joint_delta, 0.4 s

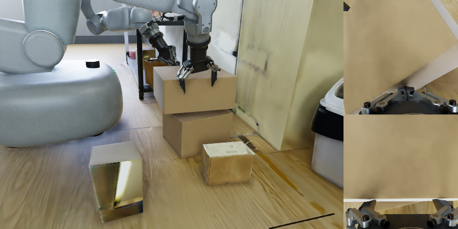R joints -39 23 0 83 -3 0 -67, 451 -406 256, 18 32 -93, 98 -3 18, 97. L joints 35 -79 27 -93 56 22 53, 457 -180 254, 45 -52 -73, -67 35 -65, 0. Camera 159 -1120 507, 25 88 -41, 96 -27 1

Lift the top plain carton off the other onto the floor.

R501500504523508491498500 L498503499473500510513500
